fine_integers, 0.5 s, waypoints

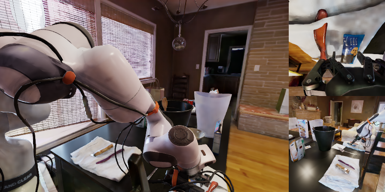R 534 -392 47, 53 6 -85, -11 99 0, 66. Camera 12 -601 533, 70 68 -22, 70 -71 1
53418,-39242,4670,-1451,25774,442,6624

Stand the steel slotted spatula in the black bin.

52886,-38699,6822,-1517,25908,452,6684
